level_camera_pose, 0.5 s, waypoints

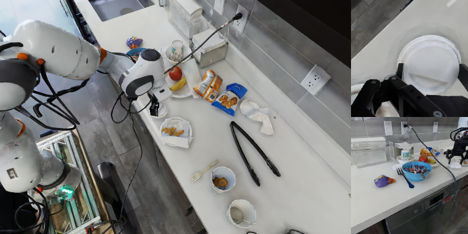R -85 847 547, 0 100 0, 20 0 98, 77. Camera 880, 0 86 51, 100 0 0
R479712387500600500520500598077

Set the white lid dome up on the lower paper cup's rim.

R484698381500600500519500598068
